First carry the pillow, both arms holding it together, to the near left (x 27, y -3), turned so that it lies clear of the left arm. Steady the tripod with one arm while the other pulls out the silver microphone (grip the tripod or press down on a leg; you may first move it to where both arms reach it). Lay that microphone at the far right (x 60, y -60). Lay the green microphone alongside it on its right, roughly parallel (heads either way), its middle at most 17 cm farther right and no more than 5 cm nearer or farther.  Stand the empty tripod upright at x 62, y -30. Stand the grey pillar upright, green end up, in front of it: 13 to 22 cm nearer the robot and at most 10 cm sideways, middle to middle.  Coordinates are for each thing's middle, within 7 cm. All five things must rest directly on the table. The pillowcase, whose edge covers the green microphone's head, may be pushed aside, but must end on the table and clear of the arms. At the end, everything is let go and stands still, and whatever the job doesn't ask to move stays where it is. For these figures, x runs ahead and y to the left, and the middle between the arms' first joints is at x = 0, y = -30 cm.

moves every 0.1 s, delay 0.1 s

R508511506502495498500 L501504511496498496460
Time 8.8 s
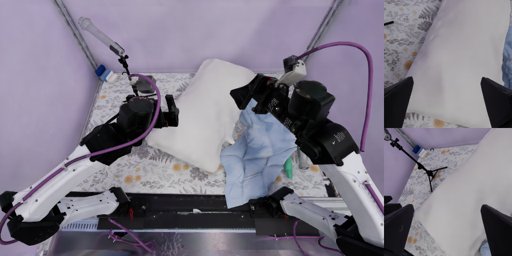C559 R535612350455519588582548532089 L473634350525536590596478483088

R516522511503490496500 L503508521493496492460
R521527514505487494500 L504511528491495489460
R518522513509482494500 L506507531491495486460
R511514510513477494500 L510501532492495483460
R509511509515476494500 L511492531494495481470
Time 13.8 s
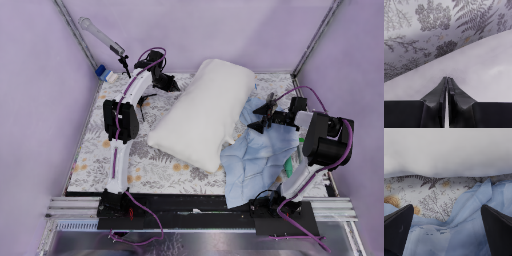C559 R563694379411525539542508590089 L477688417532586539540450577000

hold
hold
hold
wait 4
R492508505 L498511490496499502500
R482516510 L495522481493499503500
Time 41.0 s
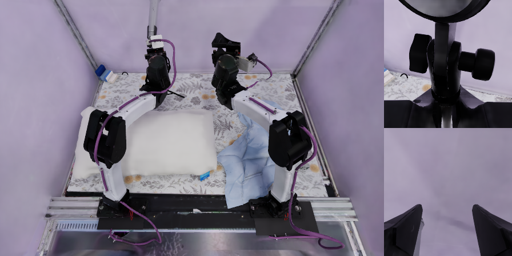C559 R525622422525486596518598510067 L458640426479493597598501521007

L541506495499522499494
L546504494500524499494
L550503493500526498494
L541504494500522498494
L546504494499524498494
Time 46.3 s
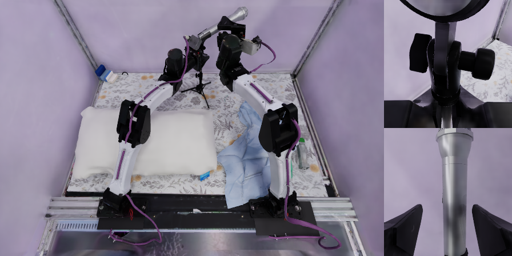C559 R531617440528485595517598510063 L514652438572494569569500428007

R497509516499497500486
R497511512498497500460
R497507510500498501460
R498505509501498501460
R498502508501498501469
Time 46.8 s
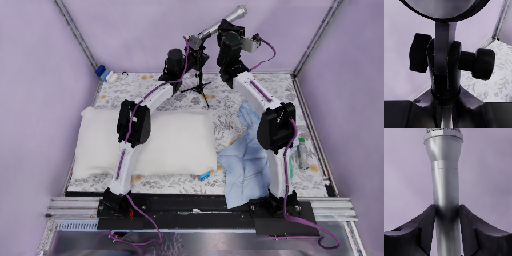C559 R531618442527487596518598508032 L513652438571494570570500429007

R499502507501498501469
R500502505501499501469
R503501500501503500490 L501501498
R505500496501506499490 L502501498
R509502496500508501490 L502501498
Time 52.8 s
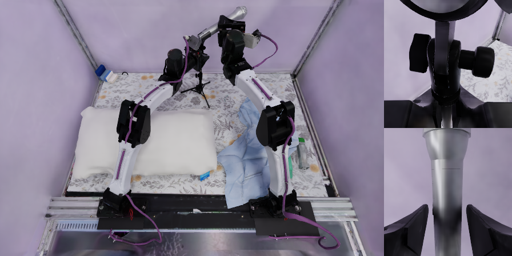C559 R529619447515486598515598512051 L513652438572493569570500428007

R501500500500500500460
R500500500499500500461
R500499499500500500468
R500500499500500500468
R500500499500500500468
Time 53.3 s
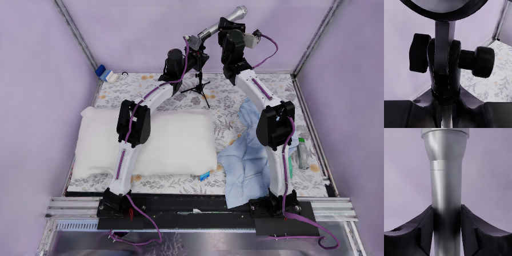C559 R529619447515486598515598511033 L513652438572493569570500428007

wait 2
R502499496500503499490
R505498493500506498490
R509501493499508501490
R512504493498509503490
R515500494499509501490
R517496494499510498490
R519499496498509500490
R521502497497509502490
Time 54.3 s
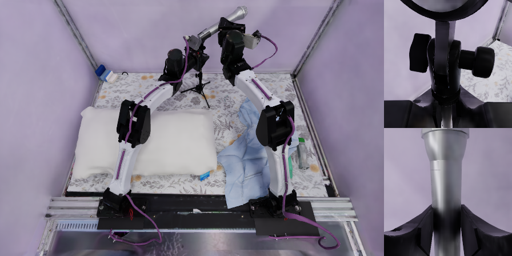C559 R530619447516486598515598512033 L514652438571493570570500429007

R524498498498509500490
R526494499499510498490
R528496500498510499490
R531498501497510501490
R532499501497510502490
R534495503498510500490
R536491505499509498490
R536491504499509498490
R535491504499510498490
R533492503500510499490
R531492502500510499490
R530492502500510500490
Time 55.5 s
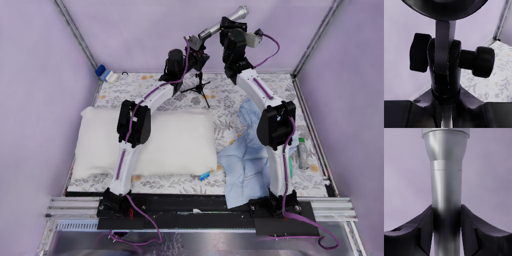C559 R531619448516487598516598511033 L514652438571493570570500429007

R530492502500510499490
R529492502501509500490
R526493501501508500490
R521494500501507501490
R519495500501507501490
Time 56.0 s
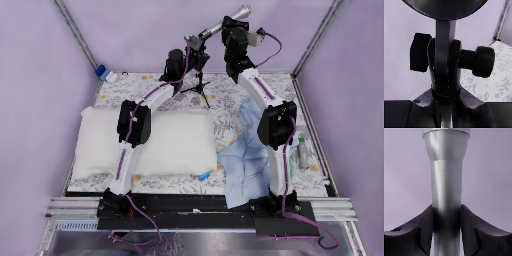C559 R533618448517487598517598510033 L514652438571493570570500429007

R518495500501507501490
R518495500501507501490
R517495500501506501490
R517495500501506501490
R517495500501506501490
R517495500501506501490
R517495500501506501490
R517495500501506501490
R517495500501506501490
R517495500501506501490
R517495500501506501490
R517495500501506501490
R514499498500506502490
R510502497499506504490
R513503497499507505490
R517503497499508505490
R519499499500508503490
R521495500501508501490
R523497501500507503490
R525500503499507505490
R527497505500507503490
R530493507501506501490
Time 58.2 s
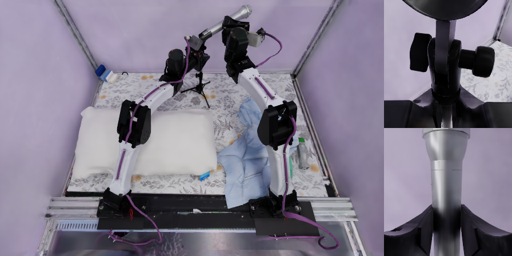C559 R534618448518488598516598509033 L514652438571493570570501429007

R532493509501506502490 L498501500
R531495510501505504490 L498501501
R510500507500500504490 L498502501
R474507505499490502490 L498501501
R442515507497481500490
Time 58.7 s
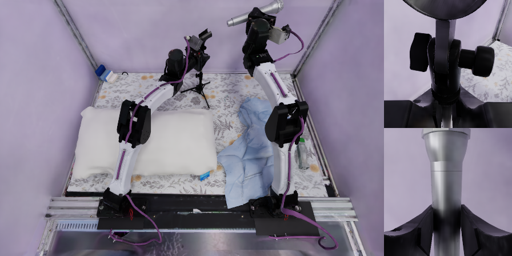C559 R565611451544485589516598508033 L514652438571493570570501428007

R428518507497477499490
R428520507497477499490
R428521506496477499490
R428521506496477499490
R428521506496477499490
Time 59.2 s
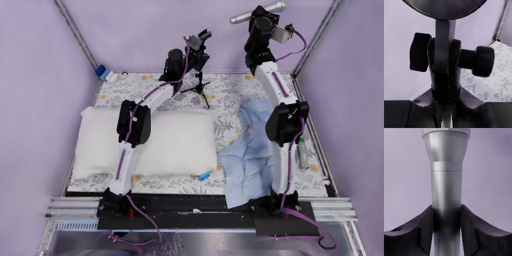C559 R565611451544485589516598509033 L514652438571493570570500429007

R428520506497477499490
R433517507497478498490
R446511507498480498490
R467502506499484497490
R482494503501488498490
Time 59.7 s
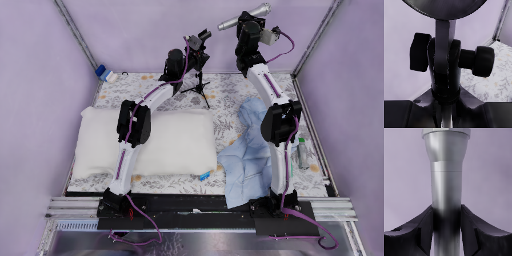C559 R550618453532489594516599506033 L514652438571493570570500429007

R489490501502491499490
R491491500503492499490
R490493500502492499490
R490493500502492499490
R491494501502492499490
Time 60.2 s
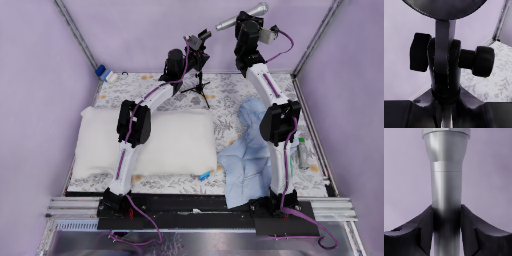C559 R549617453530489595516599507033 L514652438571493570570500429007

R491494500502493499490
R493494500502494499490
R494494499502496499490
R496495499502497500490
R498495499
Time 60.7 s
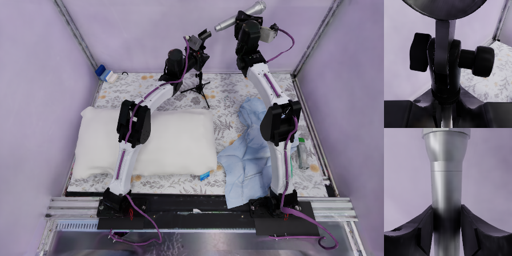C559 R547616454524488596516598508033 L514652438571493570570500429007

R500495499
R502495499
R502496499
R502497499
R502498499
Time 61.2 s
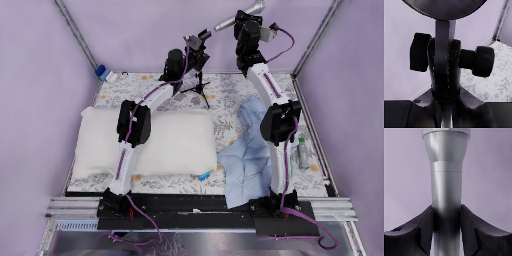C559 R547616454523487597516598510033 L514652438571493570570500429007

R502499499
hold
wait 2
R510510494496497493490
R518521488492493487490
R526529483489490480490
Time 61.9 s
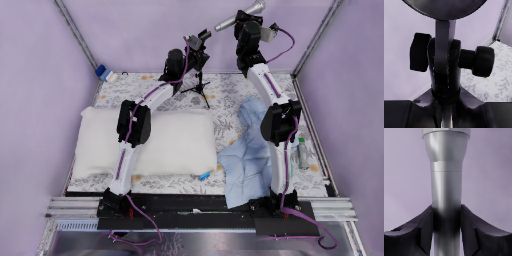C559 R549621454521490597519598506033 L514652438571493570570500429007

R529519478491487478490
R525508475494484477490 L500501500500500500540
R517507473495482477490 L500501500499500500540
R513512474494481476490 L500499500500500500540
R511519475492481475490 L500491500504500499519
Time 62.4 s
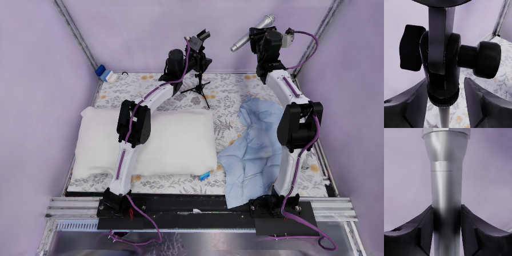C559 R564632447507502600542591495033 L514656438571498570570498429047

R510525479491481475490 L501487501505500498515
R509530481489481475490 L501487501505500498507
R505536485487481474490 L501487501505500498500
R501541488486481474490 L501488501505500498500
R498544491486482474490 L491489491504500498500
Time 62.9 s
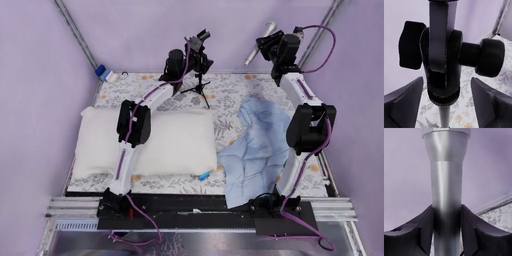C559 R572641443491513599566575496033 L514654438571497570570498429061

R498546494486482474490 L481491482503500499500
R500547498486482474490 L471495472
R503552501486483475490 L466483468503501499500
R505557500484483475490 L465469466505500498500
R505560498483484475490 L466465464506500498500
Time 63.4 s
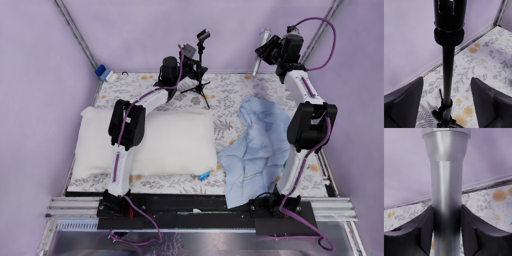C559 R574653442480529594585553502033 L504659430570499571571497430061

R502547497486487481490 L477472472505501499500
R501541496488488483490 L478479472502500501500
R501538495489488484490 L476486471498499503500
R502536497490488484490 L472494467495498505500
R503539497489488484490 L468491466494497506500
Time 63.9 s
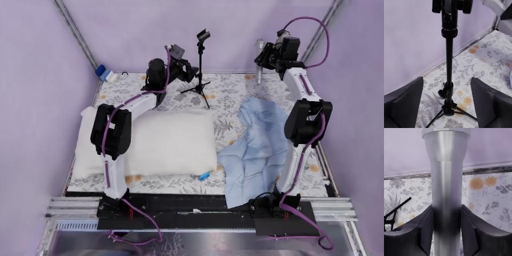C559 R576665443477543587594534508033 L494651420569497572572499431061

R504542497487489484490 L466491465493497506500
R504543496487489484490 L466498464491496507500
R504543495487489484490 L466504463489496508500
R505545493486489483490 L466509463488496509500
R505543493487489483490 L466512464487496509500
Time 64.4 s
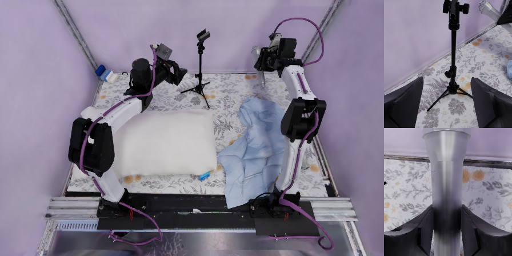C559 R578675444477555580597517516033 L482642409565502576576502435061

R505543493487489483490 L465513463486496509500
R505544492486489483490 L464514463486496509500
R504543492486490483490 L466516462485496508500
R499548499490492487490 L477519471487498507500
R494554503493495492490 L488523480489499505500
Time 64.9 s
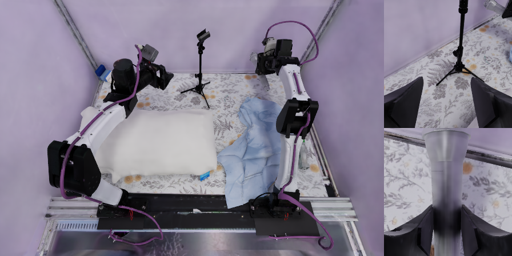C559 R582684445481565574597500525033 L468637398559512580580503440061

R492547503495496495490 L497527488490501504500
R490547503495497497490 L499528491490501503500
R490549501493497498490 L500524492491501502500
R489553499491497499490 L500522493492501502500
R489556497489497499490 L500518494494501501500
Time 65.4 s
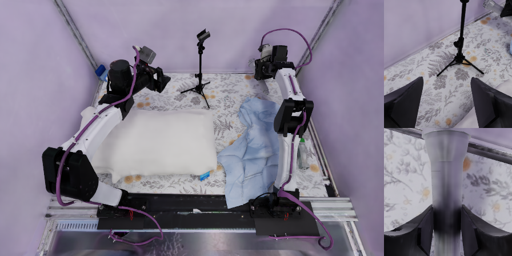C559 R583697447482568571597498526033 L468641396559517579580502440061

R489546497492497499490 L500511495496501501500
R489533496494497499490 L501504497
R489520495496497499490 L501498499
R488518495497497499490 L501496500
R488518495496497499519 L501496500
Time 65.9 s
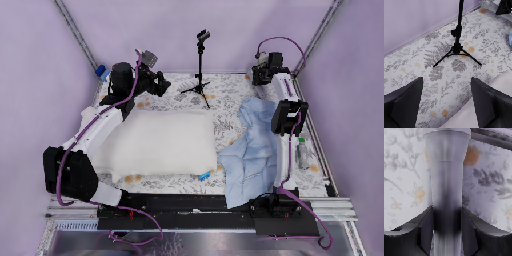C559 R583706447482571568597499526033 L468645394559522578580499440061

R488518494496497499519 L500495500
R488513495496498499518 L500496500
R489513495496498500500 L500496500
R489514494496498500500 L500496500
R489514494496497500500 L500496500
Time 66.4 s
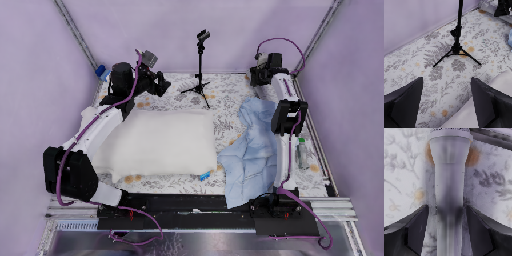C559 R583707447482571568597499526051 L468645394559522578580500439061

R489514494496498500500 L500496500
R493500488496498500500 L500497501
R499486481496499500500 L500498501
R503473477497499500500
R500500500 L500500500
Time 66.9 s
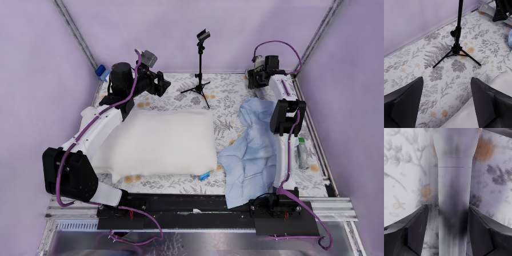C559 R580711445482573565596499528051 L468644394559521578580500439061

R500500500500500500500
R500500506
R501500504
R501498504
R501498504
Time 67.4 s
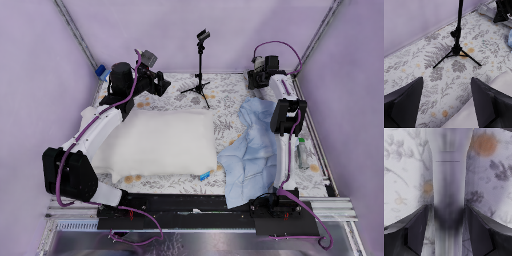C559 R580711444481574564596500528051 L468644394559521578580500439061

R501498504
R501498504
R501498503
R501498502
hold
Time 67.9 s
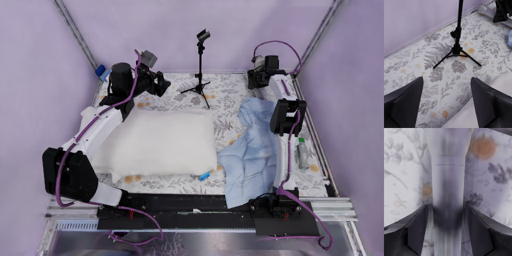C559 R580711445481574565596499528051 L468644394559521578580500439061

hold
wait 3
R501494499
R501488499
R500478499
R500471497
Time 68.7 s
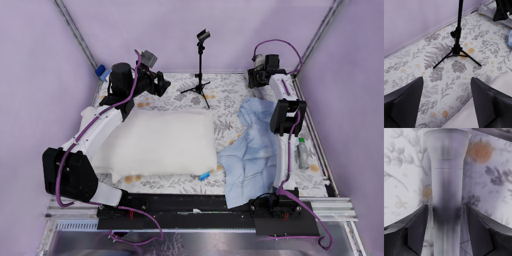C559 R580707446482572567596498528051 L468644394559521578580500439061

R504462479497501500500
R507458460495501500500
R510458439492503500500
R512438435497504500500
R513438457503504500500
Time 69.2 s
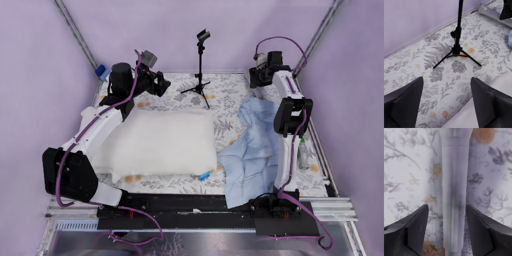C559 R579698433481577561596501528051 L468644394559521578580500439061

R515449466505505499500
R514469470503505499500
R512488460497506500500
R511487456496506500500
R513478455499507500500
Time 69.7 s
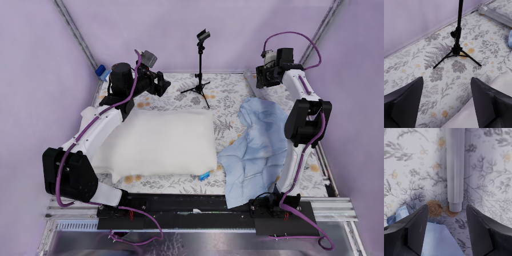C559 R582687421484577562597500525051 L468644394559521578580500439061

R515472451501507500500
R516472449501508500500
R514477460501507500500
R514486460500507500500
R513494456499507500500
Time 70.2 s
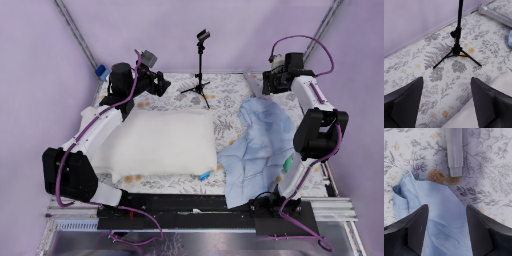C559 R586678407488576564598499519051 L468644394559521578580500439061

R514501447496508500500
R513497456498507500500
R513493460500507500500
R512497459499506500500
R512503454497507500500
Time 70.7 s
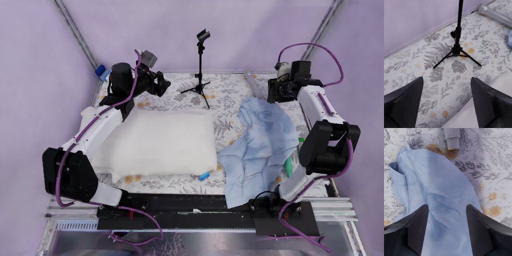C559 R589679392491578562599500514051 L468644394559521578580500439061

R513503452497507500500
R513503452497507500500
R513504451497507500500
R512505450496507500500
R511507449496507500500
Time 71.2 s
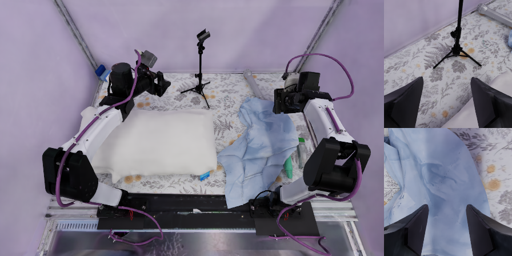C559 R593678378496578562600499507051 L468644394559521578580500439061

R510509448495506501500
R510511446494506501500
R509512446493506501500
R508513445492505501500
R506514445492504501500
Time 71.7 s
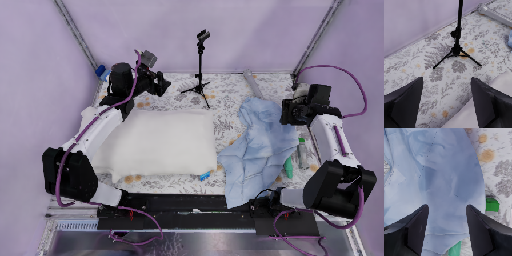C559 R598678363501579561600499499051 L468644394559521578580500439061

R506515444492504501500
R504516444492503501500
R502517444492503501500
R499520443492501502500
R497523441493501503500
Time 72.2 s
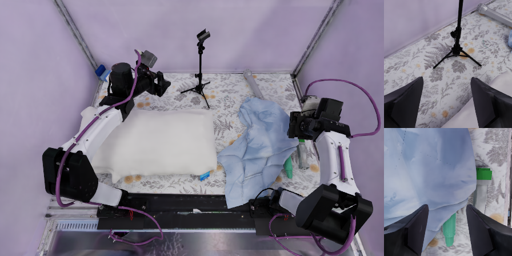C559 R602679348508580559600497491051 L468644394559521578580500439061

R495524441493500503500
R492522451493499504500
R489522457493497504500
R488524463494496504500
R487525464494497505500
